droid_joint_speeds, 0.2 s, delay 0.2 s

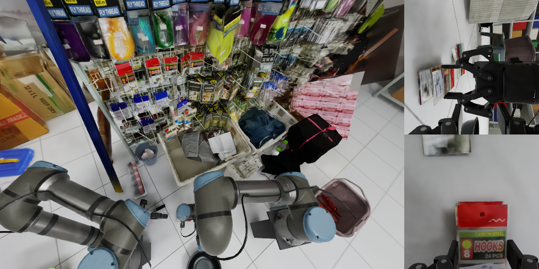R joints -3 -164 -106 1 89 187, 158 121 32, 0 0 -100, -98 18 0, 59. L joints -31 -180 -128 -40 71 86, 169 230 114, -16 -97 -17, -3 -17 99, 44. Camera 49 112 1250, 53 -16 -84, -16 -98 8

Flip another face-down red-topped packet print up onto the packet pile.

[0.00, -0.02, 0.01, 0.00, 0.00, 0.00, 0.52, 0.00, 0.00, 0.00, 0.00, 0.00, 0.00, 0.50]
